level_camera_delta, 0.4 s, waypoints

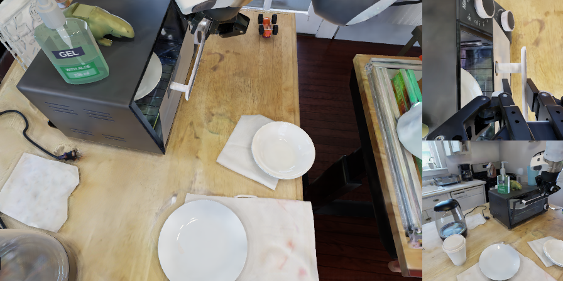R -16 367 430, -25 87 42, 91 36 -20, 23. Camera 574, 1 89 46, 100 -1 0

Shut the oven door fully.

R455497503496498490499
